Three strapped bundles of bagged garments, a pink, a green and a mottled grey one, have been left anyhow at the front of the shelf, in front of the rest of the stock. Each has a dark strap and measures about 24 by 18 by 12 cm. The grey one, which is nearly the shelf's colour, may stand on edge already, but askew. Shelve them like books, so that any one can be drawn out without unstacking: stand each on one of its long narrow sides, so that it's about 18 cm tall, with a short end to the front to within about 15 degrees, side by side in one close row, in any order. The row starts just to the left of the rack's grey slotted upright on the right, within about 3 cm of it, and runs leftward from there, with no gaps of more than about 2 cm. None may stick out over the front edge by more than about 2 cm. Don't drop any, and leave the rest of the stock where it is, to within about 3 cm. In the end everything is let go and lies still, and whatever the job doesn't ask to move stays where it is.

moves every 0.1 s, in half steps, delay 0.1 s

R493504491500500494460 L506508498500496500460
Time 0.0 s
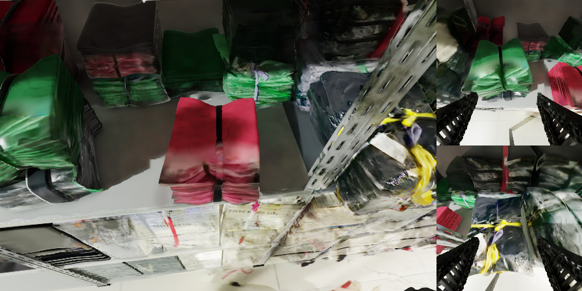C555 R613567321491554583599498511094 L407566298491553584599499511094

R483506485501502490460 L512514495498492502460
R454516463502502478460 L544536497498492496460
R428514447504502466460 L572544499503492492460
R412516434503504456460 L602550509507494482460
R417518430503510450473 L609548524512494473473
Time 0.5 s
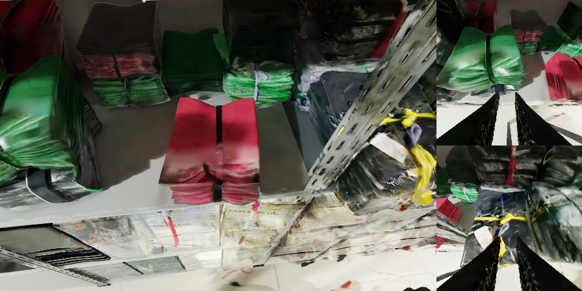C555 R604572314495556583599490513019 L419576297496559581600498506018

R414522436503510452490 L611550546513492463490
R414528442503510454500 L614550560513494455500
R415520458507510454500 L615548576514496449500
R428518471509518457500 L616552588512500445500
R421528486507518464500 L609552598510502441500
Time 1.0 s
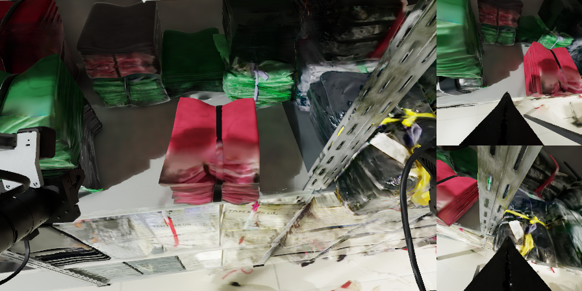C555 R575576302493553584588463530000 L442591301513561578598481499000

R398536497504512472500 L611546602512508437500
R382552518498502478500 L607546606513514435500
R393556537495500488500 L607540608513518433500
R402556557496486496500 L591542603511518435500
R391554569496470502500 L573540599506516438500
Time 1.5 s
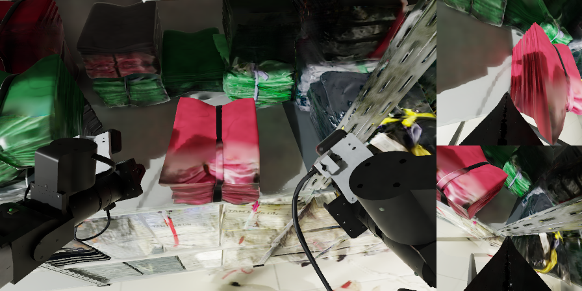C555 R545590302494562578572449547000 L461617319534562571588452500000

R396566579494456502500 L554528584506512446500
R404566589496448502500 L545516573507510454500
R417574592496442500500 L536492563510508465500
R423578595498440500500 L524482554510504473500
R438578590498442500500 L517472539511504481500
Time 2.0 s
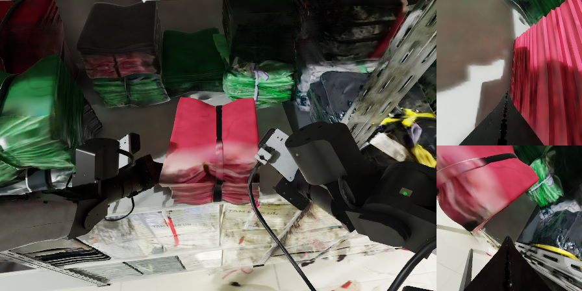C555 R532609317483572567557452566000 L467633329549558565575434504000

R448576585500444500500 L516470529511502485500
R463562570502452500500 L514472523511504489500
R472552560502458500500 L513476521509504491500
R477528542504470500500 L513478519509504491500
R482514535506478500500 L511478519509504493500
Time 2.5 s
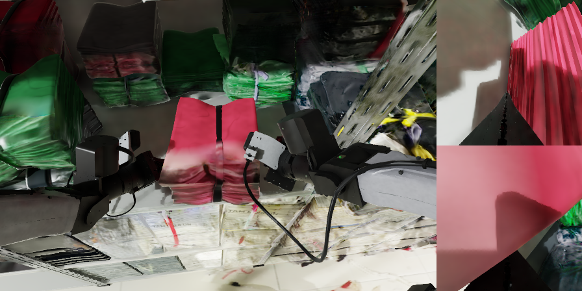C555 R528628330471578555537456582000 L467632331551555566572430502000

R486500525508486499500 L509482515507502492500
R493500518504492498500 L505486510504502494500
R497500514502494498500 L504494506
R497500512 L500500502
R499500512
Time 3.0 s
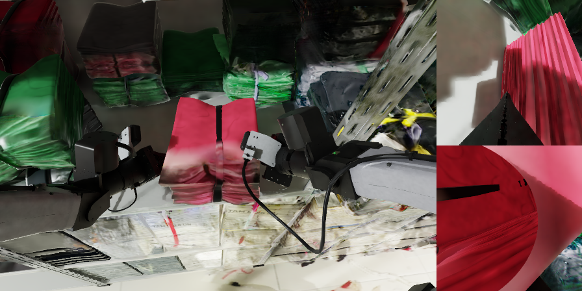C555 R526629332467577554532455583000 L469630334554551567569428499000

R499500510
R501500510
R502502506
R502502504
hold
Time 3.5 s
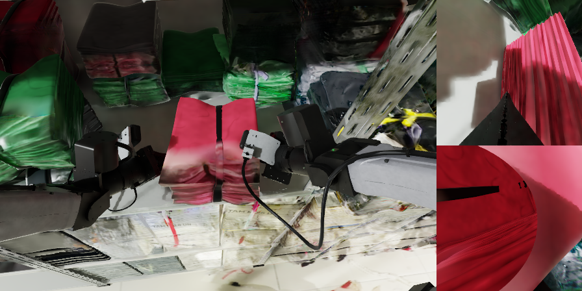C555 R526628333466577554530455584000 L469630334554551567569428499000

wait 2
R504482500500508504500 L498502500500498502500
R506464498497516510500 L494504502500496504500
R478462500499514512500 L522496500502498506500
R448460502501512512500 L550490499503500508500
R432452499505502518500 L561482494504508502500
R424454495504492524500 L559478488504514496500
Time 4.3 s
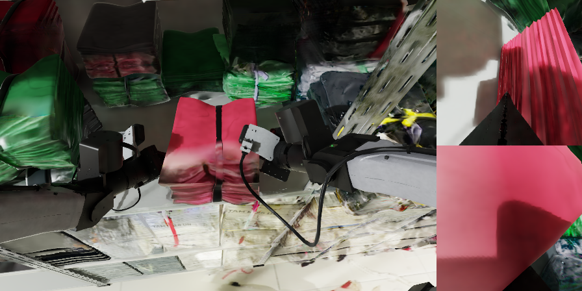C555 R525627334469577555535455582000 L472629334553551568570429498000

R398432495511480539500 L557470486507520490500
R374408497517470549500 L567460485511526489500
R364400498518466551500 L565454489513524487500
R358390500520462554500 L563450494515522487500
R359396504517458549500 L558450498515520487500
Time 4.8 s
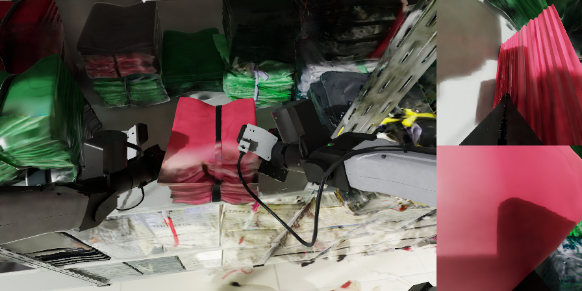C555 R524627334468578554536457583000 L472629334553551568571429498000

R361400506513456545500 L556450502515518485500
R357404516511450541500 L550450507515514485500
R358406522509448537500 L547448513515512483500
R353408532512446533500 L543448519515508481500
R349410538514446529500 L540448525517504481500
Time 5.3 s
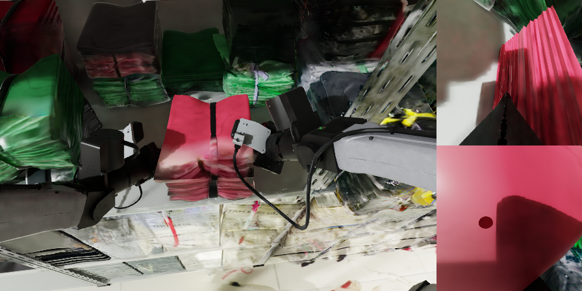C555 R520627338465581547529462588000 L469628336549550571570429502000

R347410537518452527500 L542448525517504481500
R347410533520456527500 L544448523517506481500
R352412518520460531500 L555448516517512481500
R357416506520464533500 L564448508517516483500
R370424491518470533500 L570450503515520485500
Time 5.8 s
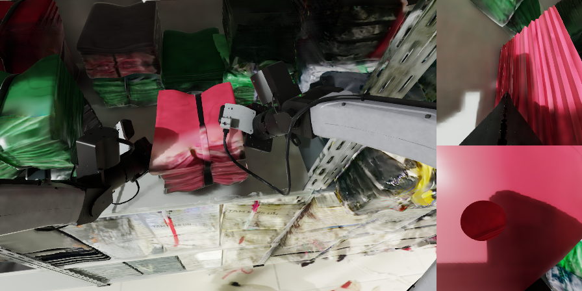C555 R515625347465583543516460590000 L464629340542549576568427510000

R381432482514474531500 L570452499515522487500
R421458480507484517500 L552468500509516491500
R461484481500494502500 L534484498504508494500
R497490486500498498500 L502490498502504496500
R524490494500500498500 L468496498502498500500
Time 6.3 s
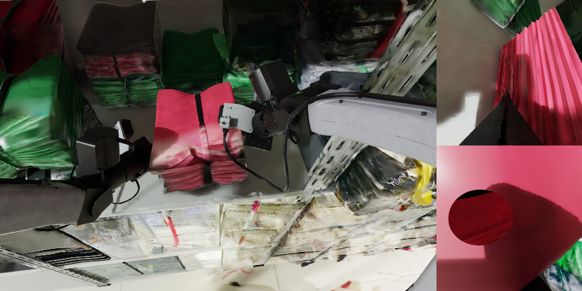C555 R516626348469585542515460591000 L463629341541549577567427511000

R510478499504498506500 L472496496
R504478494504498506500 L480496495
R499478492503498508500 L497496490
R491478487503496508500 L503496488
R491478487503496508500 L503494490
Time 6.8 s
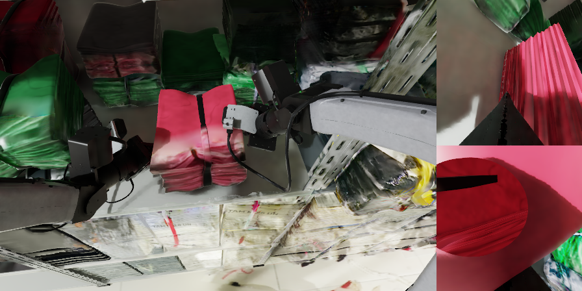C555 R519627348471586542514460591000 L460629341540549577566426512000

R491476487503496508500 L502490494
R491476489503496508500 L502486498
R490476495504498506500 L500486502
R492486497 L500490502
R496498498
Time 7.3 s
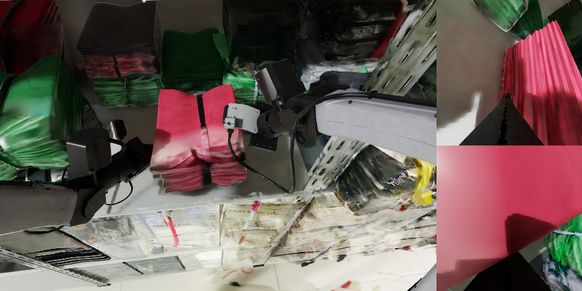C555 R518624347467584543515459590000 L460629340541548577567427511000

hold
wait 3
R498502498498506506500 L505498490502508502500
R494502496495512512500 L509494481504516506500
R491504483490528527500 L513486461509530519500
R490502475485542539500 L516480445516542529500
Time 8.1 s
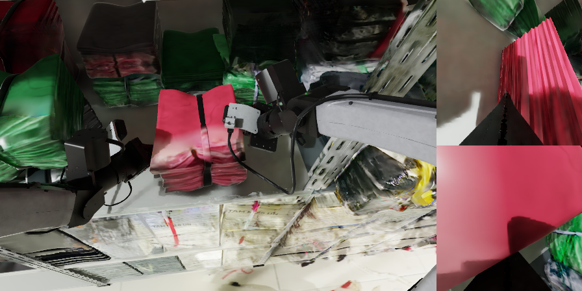C555 R518624347467584543516460590000 L460628340543548577568427508000

R490500469481552549500 L517478433519550537500
R484494473478558557500 L513484429521554544500
R482494475478560561500 L506492438517548543500
R480496475476560562500 L504498446515542541500
R480496475475558564500 L501510464508528529500
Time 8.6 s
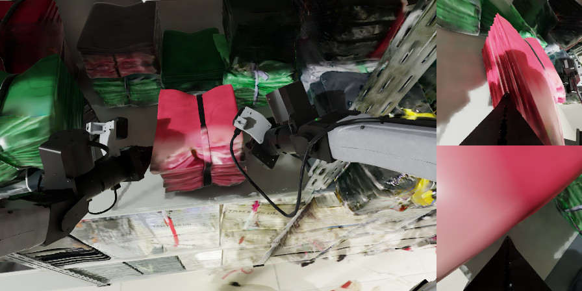C555 R519628339458580543553483583000 L464616330555543572579446472000

R480494477475558566500 L498522476499516518500
R481494479475556568500 L495530486491506509500
R481492481475556570500 L495530488490502505500
R481492485475554570500 L497528490488502503500
R481488487475554570500 L497528490488500503500
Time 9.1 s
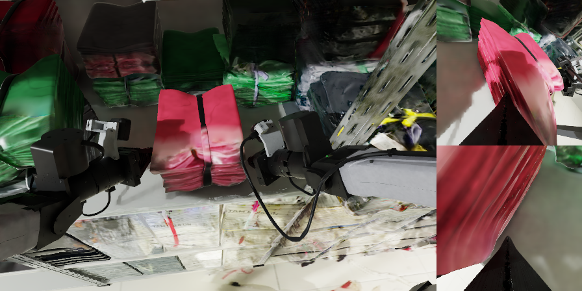C555 R519633331448572546579520558000 L464615328557543570581455461000

R481490487475552570500 L497526490488500503500
R483492483473552570500 L495526490488500503500
R487496485474548560500 L494524494490500503500
R491502489474542550500 L492516497494498502500
R470500494482528535500 L518508503
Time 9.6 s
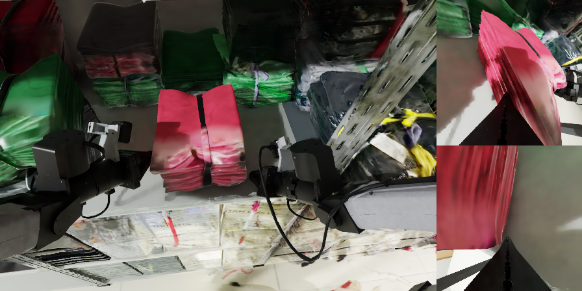C555 R520637324440561551578557525000 L464617327557546568581455462000

R452506495486516521500 L542504505498500498500
R445508484487500513500 L556484500505510492500
R453504483489492511500 L562464500511518487500
R463494487493490512500 L568446497515526481500
R461492483495484512500 L581430492520534477500
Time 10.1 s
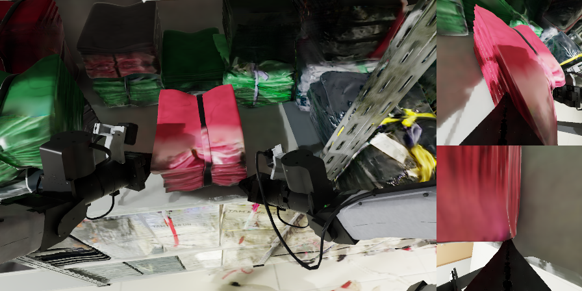C555 R513637319434558548572568516000 L466617326557546567581456461000

R465494486497486510500 L585426490518534477500
R470496494499490508500 L585424490516532479500
R482498503500496504500 L579424495511526483500
R489502507 L572422499507520486500
R493504510 L572418503505516490500
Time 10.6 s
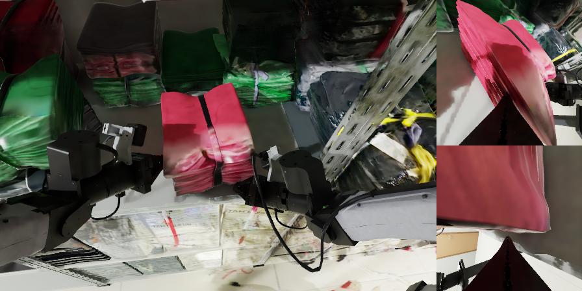C555 R510636316429556542567571519000 L472616324563546563577454456000

R497504512500502500500 L572412503503512490500
R503504514 L574406507505508492500
R505506516502504498500 L582400510507508492500
R507506517504504496500 L589394514511508491500
R507508515504504496500 L591388518515508489500
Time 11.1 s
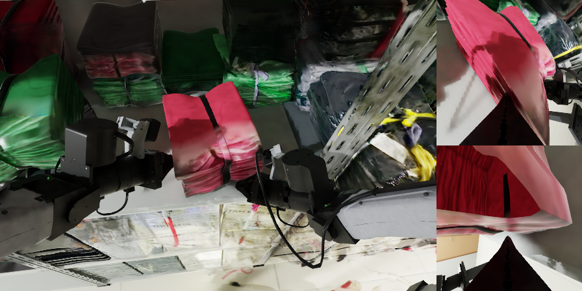C555 R511636318429556543567572517000 L477615323560556557580454461000

R509508515504504494500 L593384525519508485500
R511508515506504494500 L594380531523508482500
R520506505507508490500 L598378539526508478500
R530504496509512489500 L599376543530508476500
R537500462509512489500 L599376547532508474500
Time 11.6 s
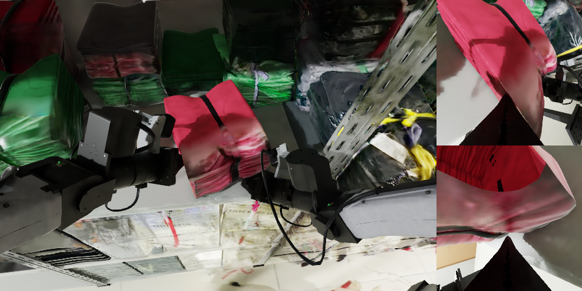C555 R515637320434558547570570513000 L482613321553566554585458467000

R543496437507512488500 L587382550532504474500
R540494419505510490500 L567412547523498482500
R538498414503510490500 L550462536509494493500
R531502424499510492500 L552480536502488498500
R527506436496510494500 L557480540502484502500
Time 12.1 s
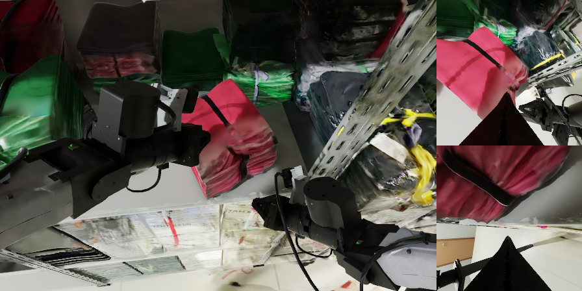C555 R520634304434556550571568517000 L497597325563553557578456456000

R520510467496510494500 L591470546504482502500
R517512489496510494500 L621466553506480500500
R516518503497510492500 L635484546502484500500
R514516503496510494500 L630506537498486500500
R512516503496508494500 L608532530496486502500
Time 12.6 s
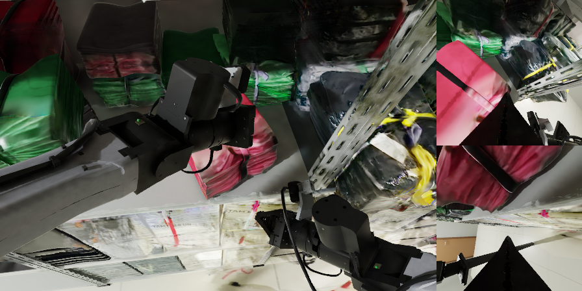C555 R521632297433555550570569517000 L520589331563549560578458454000

R512516501496508494500 L596544527494486502500
R520514503499508492500 L579536524494486500500
R528514506499508492500 L569522521496488498500
R526514506499508492500 L541510519498488498500
R522514506499506492500 L521506516500488498500
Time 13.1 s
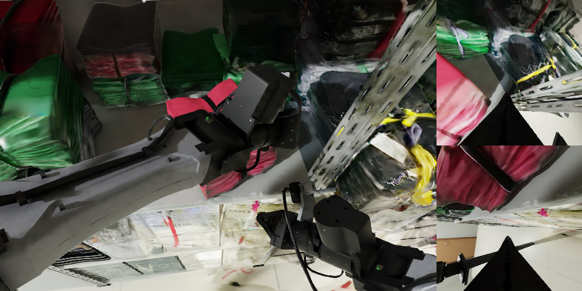C555 R522633297434556550570570516000 L537594333562551559578457455000

R516516503499504492500 L507512515498488500500
R514514503498504494500 L505514514498490500500
R512512501498502494500 L507514513498490500500
R512512503500502494500 L507514513498490500500
R510510501500502494500 L507512511498492500500
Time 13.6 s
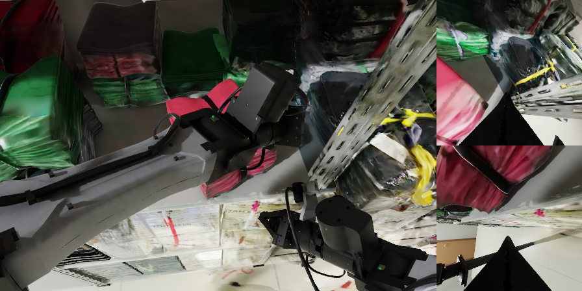C555 R524633297435556551571569514000 L539593334561550561579457456000

R506508500 L506510504
R504506502 L502504502
R502504502
R502502502
R502502502
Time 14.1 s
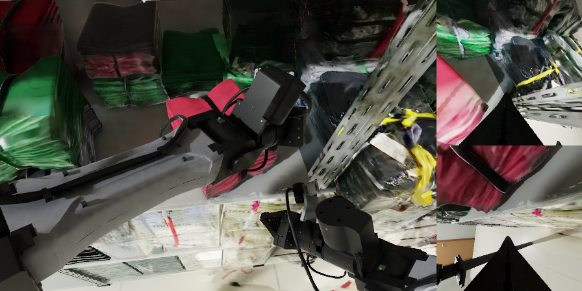C555 R524634297436557551572568514000 L539595335559551562580457459000

hold
hold
hold
hold
hold
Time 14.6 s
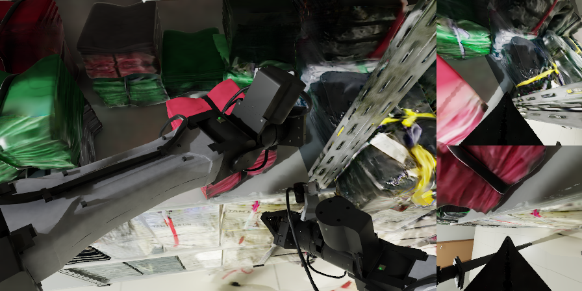C555 R525634297437558552573567513000 L539595335559551563580457459000

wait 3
R511504509502506494500 L488494499502500498500
R523508518503512486500 L474490498504500496500
R534508530510518473500 L430486495504496496500
R537502543515520461500 L391476488506494494500
R528486556525518454500 L352446492513490489500
R520478562530516450500 L342416495519490483500
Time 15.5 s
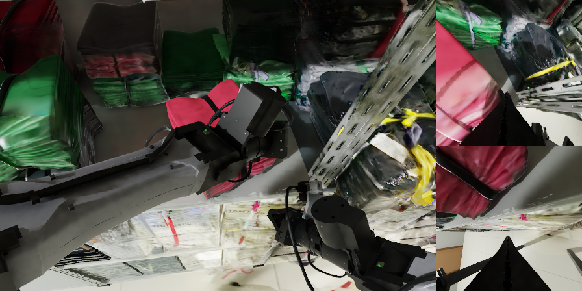C555 R530636301450563559582556509000 L528603333554557562584459465000

R514478561534514448500 L346416491521492483500
R514476561538514449500 L353434486521494485500
R516474561541518453500 L355456482519496489500
R516468561547520455500 L353470480517496491500
R518460561551524463500 L355476484519496489500
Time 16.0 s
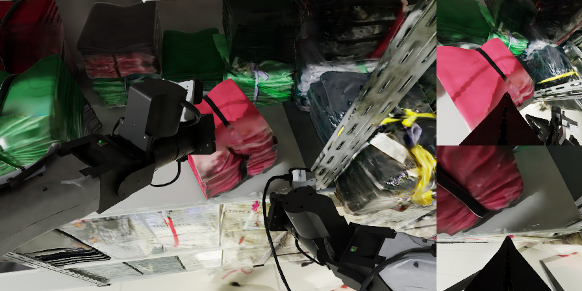C555 R532635311475564573596525511000 L494597332548552571586457473000

R516448561556528470500 L359478484523498490500
R522440558560534478500 L366492489527498490500
R524436552559536482500 L372504491529498492500
R533434544561540492500 L402530495526500494500
R538434537560544498500 L426548499526500494500
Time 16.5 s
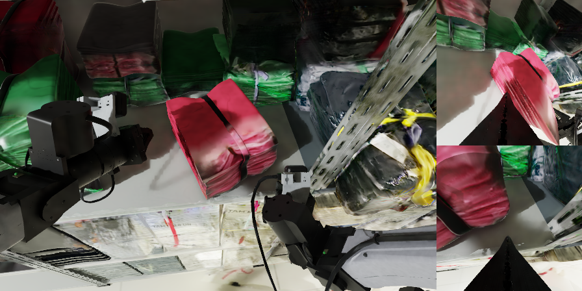C555 R536634318498548588600500502000 L464601331541548578587455482000

R540446533555540512500 L468556500522504496500
R540456531549536521500 L492564501516506497500
R519472547536516535500 L506550498510508499500
R498482564527498542500 L506532494508506499500
R477488569517484541500 L504506496510506499500
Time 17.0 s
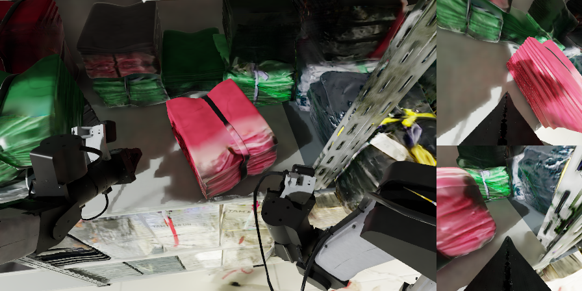C555 R543631326517523596598504482000 L454620331538547579587454486000

R451490569513470539500 L504496494510506499500
R442482558512468535500 L503494492508506499500
R447484546508470529500 L505496490508506499500
R462486531507478521500 L503498490506506498500
R472488522505484516500 L503500488506506500500
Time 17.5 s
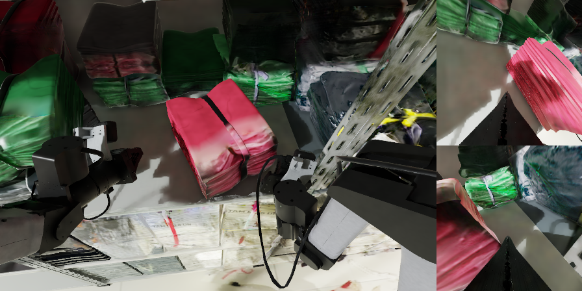C555 R540631336505520598597521491000 L454620331538545580587454484000

R481492515503490512500 L503500490504506500500
R485492511503492510500 L500496496504504500500
R487492509503494510500 L500492500
R489492507503494510500 L500494500
R489492507503496508500 L500496500
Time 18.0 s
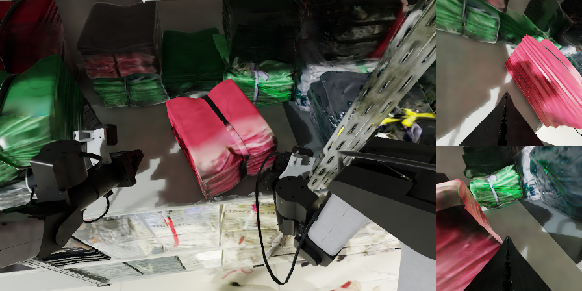C555 R538631338501520598597523494000 L455620330541544580587454481000

R489492507505496508500
R490492505505496508500
R494494504504498506500
R498494502
R498496502
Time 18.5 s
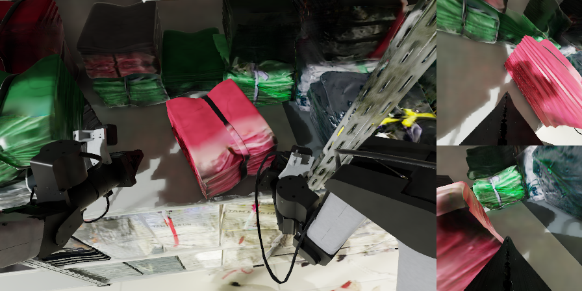C555 R537631338498519598597526497000 L455620330541544580587454481000

hold
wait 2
R476500498500496502500
R452504497498490502500
R438506492496480506500
R429508485491470509500
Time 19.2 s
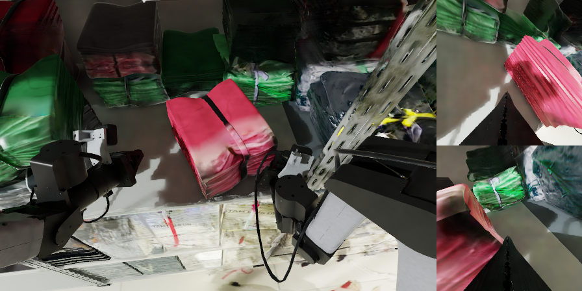C555 R536630339499518598596527496000 L455620330541544580587454481000

R416510472487460515500
R402510461481450521500
R391510450476442526500
R384510440472436528500
R382506436470434530500
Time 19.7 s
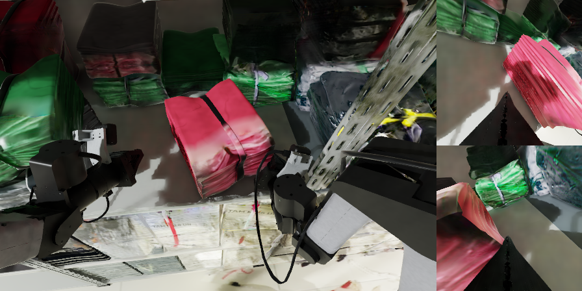C555 R534631338495522598594533498000 L455619330541543580587454481000

R386504432470436530500
R391502430470440530500
R395500428470442530500
R397496429470444528500
R401492429468446528500
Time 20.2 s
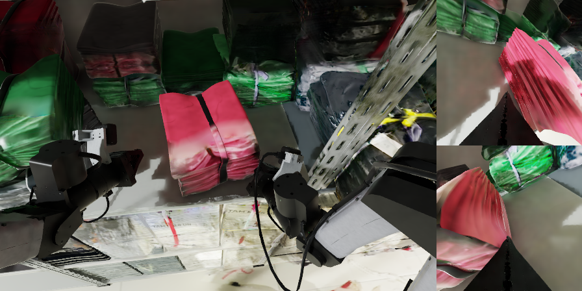C555 R523632332469533589586549512000 L455620330541543580587454481000

R405488431470450526500
R408486435472452524500
R416482442479458521500
R417480448483460519500
R425476455487464517500
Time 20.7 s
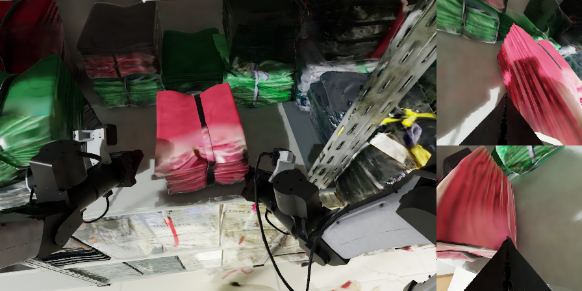C555 R516632327454540579579560515000 L455620330541544580587454481000

R429474459491468515500
R440476464495472512500
R448476468497476510500
R472482476498482506500
R493486481498486504500
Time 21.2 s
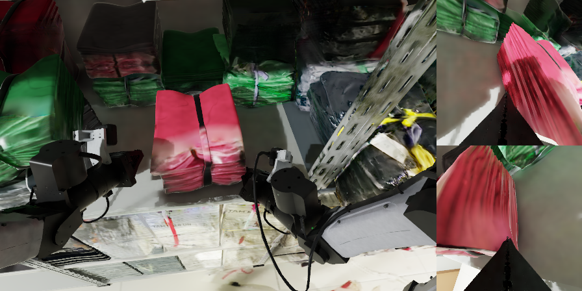C555 R515632327452542577577562514000 L455620330541544580587454481000

R493486481498486504500
R491486481498486504500
R489486481500488504500
R489486481500490502500
R489488481502490502500
